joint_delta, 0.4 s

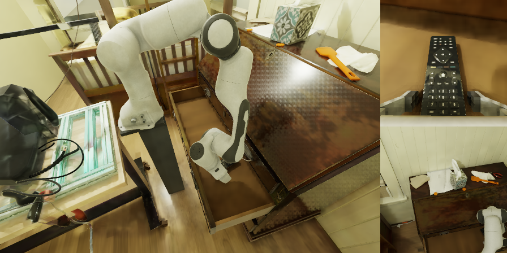R joints -16 76 -21 -117 133 132 -123, 275 -253 -230, 43 11 -90, 23 -97 0, 74. Camera 69 -627 528, 14 68 -72, 95 -29 -9

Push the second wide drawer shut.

R501478496477495497497501
